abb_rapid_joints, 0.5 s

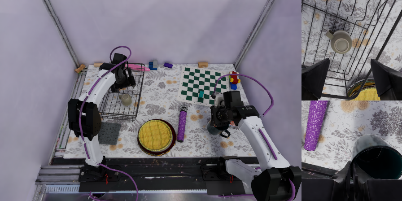R joints 4 60 51 -55 -9 -3, 212 -264 138, 44 19 -88, 19 -98 -12, 6. L joints -15 107 98 -53 -5 -31, 423 191 163, 48 -3 -88, 26 -95 18, 80. Camera -185 50 917, 57 0 -82, -1 -100 0
T_ROB_R: MoveAbsJ [4.1,59.6,50.9,-54.8,-9.1,-2.6], vmax, fine, tool0;
T_ROB_R: g_MoveTo 5.6;
T_ROB_L: MoveAbsJ [-15.1,107.1,98.3,-53.3,-5.2,-31.4], vmax, fine, tool0;
T_ROB_L: g_MoveTo 79.5;

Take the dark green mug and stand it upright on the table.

T_ROB_R: MoveAbsJ [4.5,58.6,45.4,-53.5,-2.5,-4.9], vmax, fine, tool0;
T_ROB_R: g_MoveTo 0.0;
T_ROB_L: MoveAbsJ [-17.0,114.4,104.3,-60.5,-14.3,-32.3], vmax, fine, tool0;
T_ROB_L: g_MoveTo 80.3;
